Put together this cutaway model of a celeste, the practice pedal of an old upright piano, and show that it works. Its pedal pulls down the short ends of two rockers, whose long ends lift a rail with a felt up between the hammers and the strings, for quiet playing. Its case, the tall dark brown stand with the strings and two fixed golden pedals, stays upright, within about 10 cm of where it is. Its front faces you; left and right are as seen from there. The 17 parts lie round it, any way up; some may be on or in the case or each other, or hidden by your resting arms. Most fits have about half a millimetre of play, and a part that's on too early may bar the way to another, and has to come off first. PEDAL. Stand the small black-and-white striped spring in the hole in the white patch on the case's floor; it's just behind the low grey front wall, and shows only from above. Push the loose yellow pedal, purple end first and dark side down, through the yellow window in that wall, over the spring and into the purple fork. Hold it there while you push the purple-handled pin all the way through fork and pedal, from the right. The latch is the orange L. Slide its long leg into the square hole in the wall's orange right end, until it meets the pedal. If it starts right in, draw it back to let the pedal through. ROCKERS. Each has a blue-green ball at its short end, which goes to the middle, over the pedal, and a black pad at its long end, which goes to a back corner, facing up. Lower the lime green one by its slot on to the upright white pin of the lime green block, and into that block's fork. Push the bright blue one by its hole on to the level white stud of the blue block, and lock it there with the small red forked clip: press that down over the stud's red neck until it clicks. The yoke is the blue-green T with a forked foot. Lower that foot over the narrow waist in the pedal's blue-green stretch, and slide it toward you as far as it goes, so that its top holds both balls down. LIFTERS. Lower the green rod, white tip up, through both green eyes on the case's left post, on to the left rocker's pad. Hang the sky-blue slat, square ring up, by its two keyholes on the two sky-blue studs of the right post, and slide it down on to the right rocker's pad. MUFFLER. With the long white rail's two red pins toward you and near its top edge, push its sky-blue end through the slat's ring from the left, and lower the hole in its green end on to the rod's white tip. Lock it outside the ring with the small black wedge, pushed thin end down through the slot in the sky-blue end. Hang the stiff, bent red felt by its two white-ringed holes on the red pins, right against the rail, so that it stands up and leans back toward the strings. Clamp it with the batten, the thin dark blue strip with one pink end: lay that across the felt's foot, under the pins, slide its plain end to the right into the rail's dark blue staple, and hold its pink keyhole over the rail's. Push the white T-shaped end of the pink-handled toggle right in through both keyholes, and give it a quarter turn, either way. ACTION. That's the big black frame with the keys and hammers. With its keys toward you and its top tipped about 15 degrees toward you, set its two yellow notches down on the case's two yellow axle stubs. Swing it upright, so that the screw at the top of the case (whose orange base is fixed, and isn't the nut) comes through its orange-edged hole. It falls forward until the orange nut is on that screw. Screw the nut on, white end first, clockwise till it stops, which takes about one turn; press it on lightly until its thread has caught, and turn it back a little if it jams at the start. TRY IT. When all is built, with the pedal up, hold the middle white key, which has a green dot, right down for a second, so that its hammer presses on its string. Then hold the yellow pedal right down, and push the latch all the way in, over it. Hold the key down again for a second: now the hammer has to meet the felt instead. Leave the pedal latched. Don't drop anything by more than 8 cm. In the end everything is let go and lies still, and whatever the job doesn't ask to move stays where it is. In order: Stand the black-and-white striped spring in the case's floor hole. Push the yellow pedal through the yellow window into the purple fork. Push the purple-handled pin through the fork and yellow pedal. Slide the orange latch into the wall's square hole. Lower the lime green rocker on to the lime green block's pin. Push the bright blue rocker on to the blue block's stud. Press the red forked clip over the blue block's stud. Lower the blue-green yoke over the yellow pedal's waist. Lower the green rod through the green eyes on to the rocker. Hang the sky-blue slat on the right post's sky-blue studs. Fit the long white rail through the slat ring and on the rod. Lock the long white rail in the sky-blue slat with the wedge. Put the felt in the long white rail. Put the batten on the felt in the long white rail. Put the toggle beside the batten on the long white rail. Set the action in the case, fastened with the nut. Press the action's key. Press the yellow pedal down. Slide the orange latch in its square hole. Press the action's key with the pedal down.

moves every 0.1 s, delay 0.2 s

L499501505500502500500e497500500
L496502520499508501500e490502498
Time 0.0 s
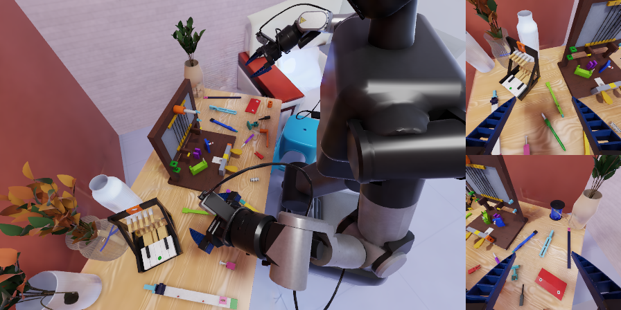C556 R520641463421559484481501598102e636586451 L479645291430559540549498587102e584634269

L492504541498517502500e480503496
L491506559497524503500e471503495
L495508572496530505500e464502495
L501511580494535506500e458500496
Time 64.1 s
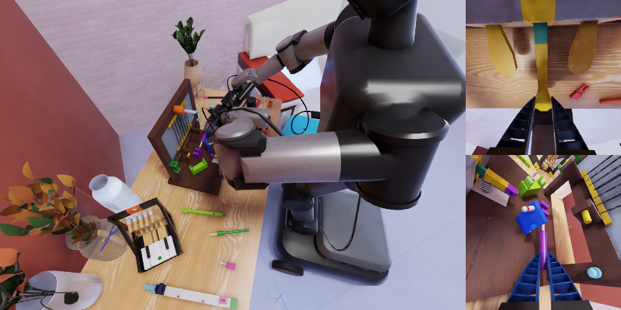C556 R465691405436548440431430517011e561611443 L523692361511599497525500597027e504592307

hold
hold
L496500501
L493500502
L490500502
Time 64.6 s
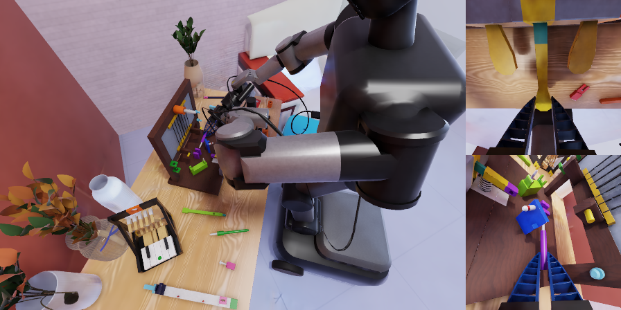C556 R465691405436548440431430517011e561611443 L523692361511599497525500597027e504592307

L491499502
L491499502
L492500501
L492500501
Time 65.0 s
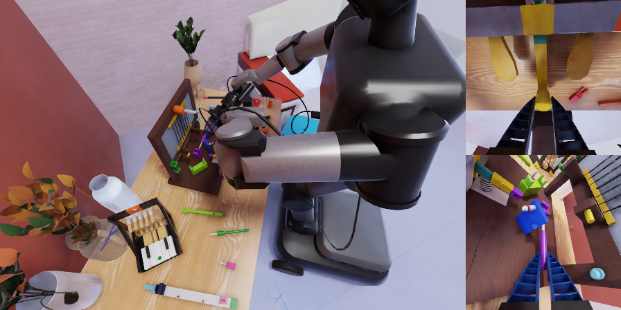C556 R465691405436548440431430517011e561611443 L520692362512599497525500597027e505592307

L493500501
L493500501
L493499501
L495499501
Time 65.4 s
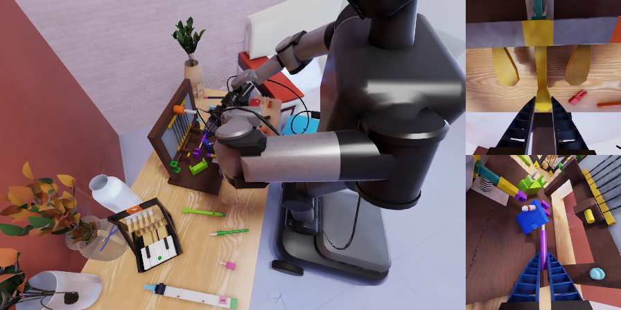C556 R465691405436548440431430517011e561611443 L518692362511599497525500597027e505592307

L495500501
L494500501
L493499501500499501490
L494499501
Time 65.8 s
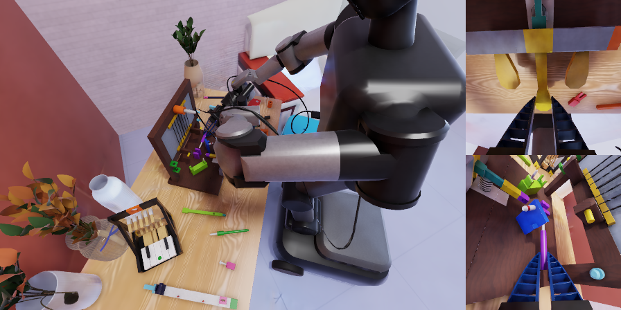C556 R465691405436548440431430517011e561611443 L516692363511599497525500597027e505592308

L493500501
L493500501
L494500500
L495500500
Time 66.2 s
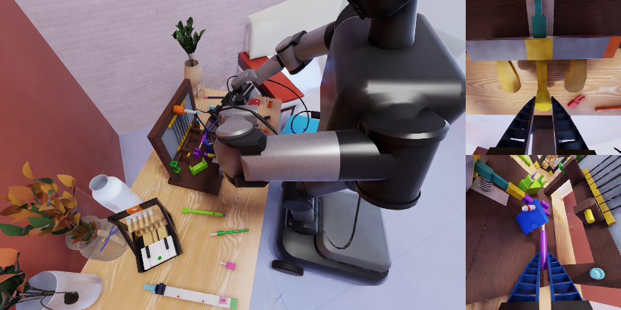C556 R465691405436548440431430517011e561611443 L515692363511599497525500597027e505592308

L496500500
L498500499
L498499499
L498499499
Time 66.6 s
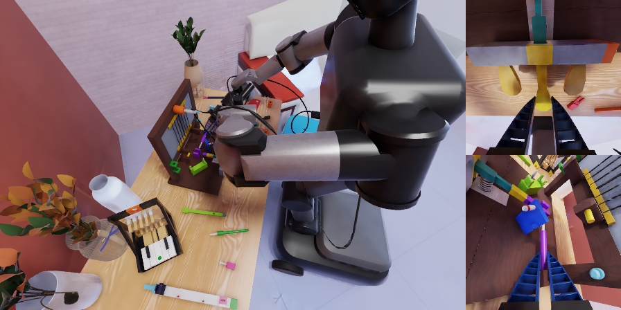C556 R465691405436548440431430517011e561611443 L513692364511599497524500597027e505592308

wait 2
L497500500
L496500500500501501490
L495500500
L496500500
L496500501
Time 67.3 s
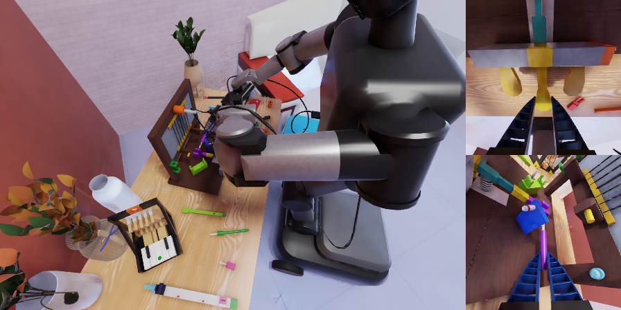C556 R465691405436548440431430517011e561611443 L513691364510599498525500597027e505592308

L497501501
L497501501
hold
L499500500
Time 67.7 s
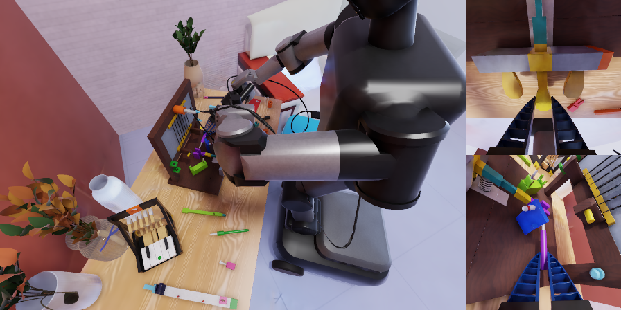C556 R465691405436548440431430517011e561611443 L511691364510599498525500597027e505592309

L499500500
hold
hold
hold
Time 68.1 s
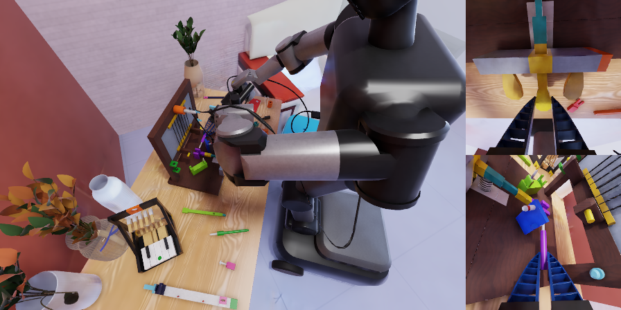C556 R465691405436548440431430517011e561611443 L510691364510599498525500597027e505592309

hold
L498501500
L497501501500500501490
L498500501
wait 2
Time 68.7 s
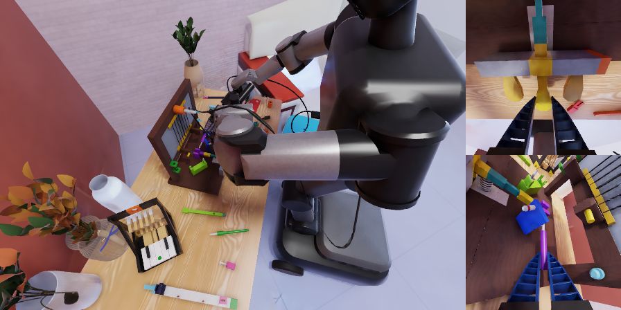C556 R465691405436548440431430517011e561611443 L510691364509600498525500597027e505592309

hold
L499500500
L497500501
L496501501
L497500501
L498500500
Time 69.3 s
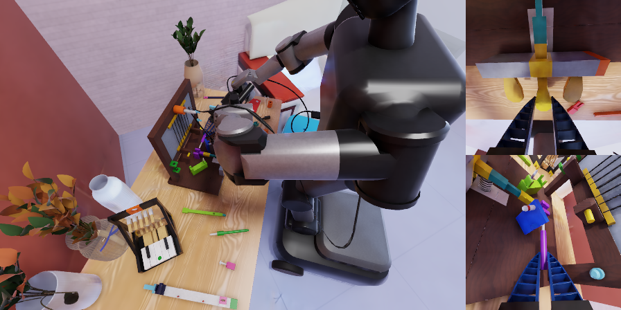C556 R465691405436548440431430517011e561611443 L509691364509600497525500597027e505592309

hold
L498500501
L498500501
L498500501
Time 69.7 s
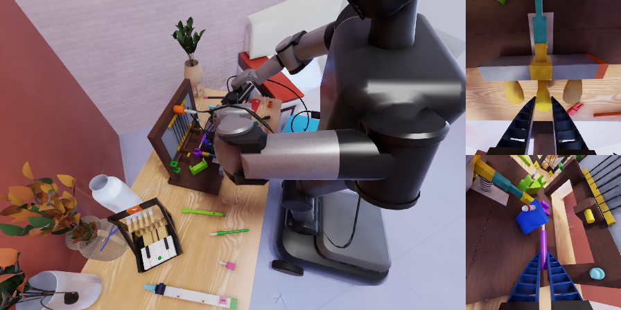C556 R465691405436548440431430517011e561611443 L508692365509600498525500597027e505592309

L498500501
hold
hold
hold
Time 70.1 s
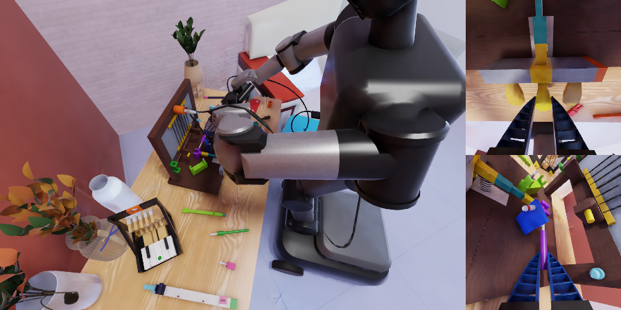C556 R465691405436548440431430517011e561611443 L507692365509600498525500597027e505592310

hold
L499500500
L497500501
L496500501
L496500501
L496500501
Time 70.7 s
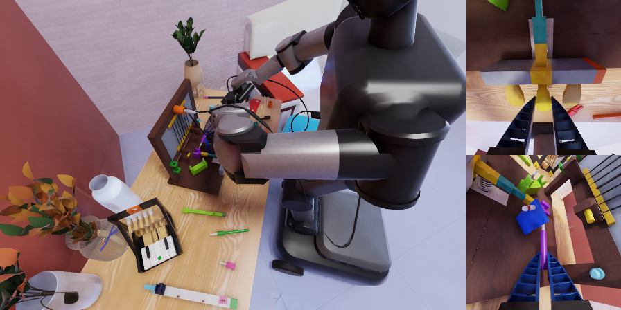C556 R465691405436548440431430517011e561611443 L506692365509600497525500597027e505592310

L495500501
L495500501
L496500501
L498500501
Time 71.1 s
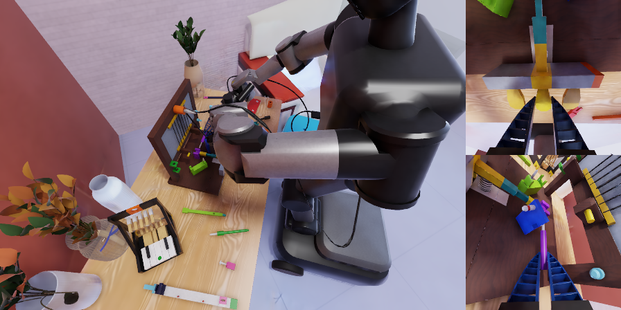C556 R465691405436548440431430517011e561611443 L505691366509600498525500597027e505592310

hold
hold
hold
hold
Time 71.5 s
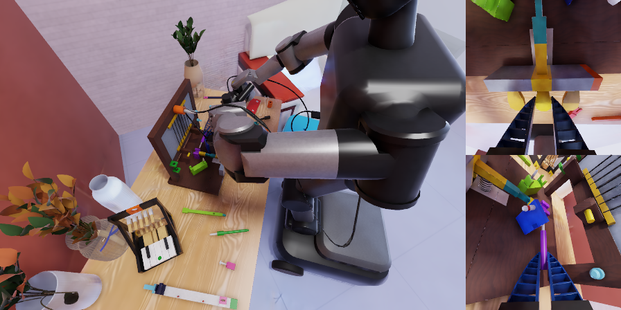C556 R465691405436548440431430517011e561611443 L504692366509600497525500597027e506592311

L500500500501500501490
hold
hold
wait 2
R500500498
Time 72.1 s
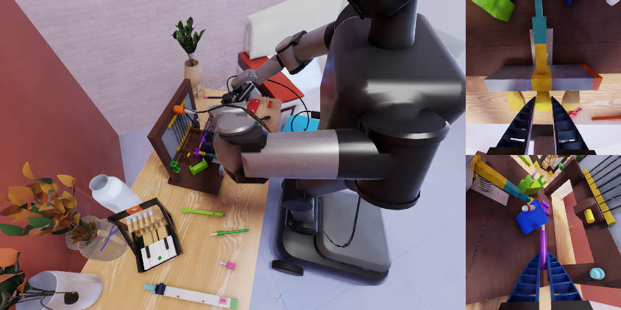C556 R465691405436548440431430517011e561611443 L504692366508600498525500597027e505592310

R499499496501500501490
R499499494
R500500494
R500501495
R500501494
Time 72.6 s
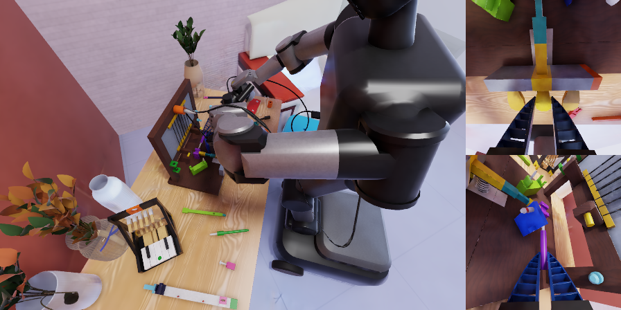C556 R464691404436548440432429516011e561611443 L504692366508600498525500597027e505592310

R501501495
R501501494
R500501493
R501500494
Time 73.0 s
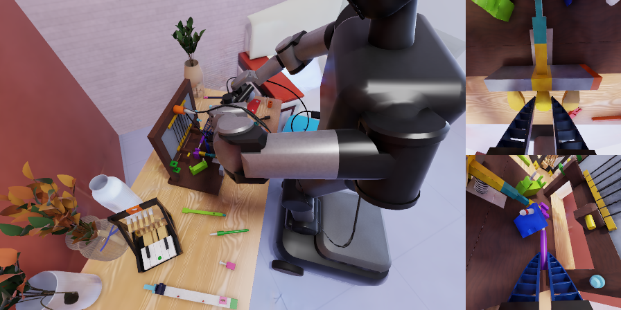C556 R464691403435548441432429517011e561611443 L504692366508600498525500597027e505592310

R501500495
R501499496
R501500496
R501500497
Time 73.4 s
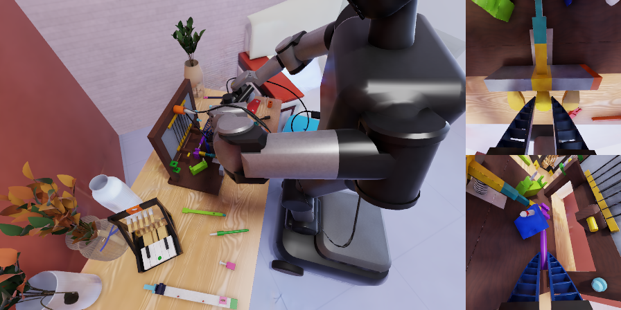C556 R464691402435548441432429516011e561611443 L504692366508600498525500597027e505592310

R501500497
R501499497
R501499497
R500500498
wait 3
